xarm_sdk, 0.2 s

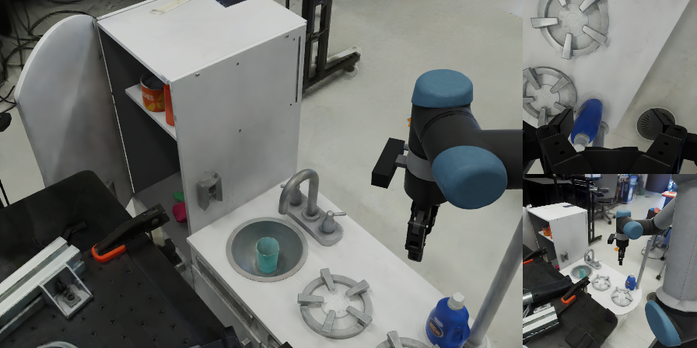R 453 -161 178, -10 -3 -99, 48 -88 -2, 77. Camera 118 403 914, 58 -41 -70, -58 -81 0
arm.set_servo_cartesian([453.0, -161.5, 177.7, -178.7, 6.1, 28.7])
arm.set_gripper_position(767)

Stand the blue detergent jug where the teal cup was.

arm.set_servo_cartesian([443.3, -159.6, 179.6, -178.7, 6.9, 29.2])
arm.set_gripper_position(769)
